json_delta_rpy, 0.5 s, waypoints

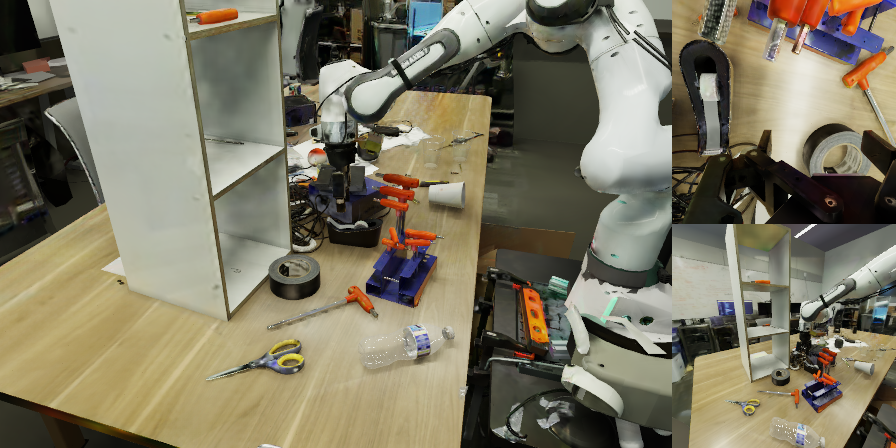R 595 -94 174, -12 15 -98, -21 96 17, 82. Camera 258 896 726, 29 -82 -50, -94 -34 0

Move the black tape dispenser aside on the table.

{"arm": {"position": {"x": 34.4, "y": -89.3, "z": -21.7}, "rotation": {"roll": -8.1, "pitch": 10.9, "yaw": -3.0}, "grip": 0.99}}
